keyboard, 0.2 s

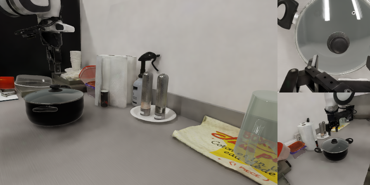R -350 124 745, 1 100 0, -61 1 79, 83. Camera 329, 1 25 97, 100 -5 0

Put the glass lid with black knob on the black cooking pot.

> r1 w1
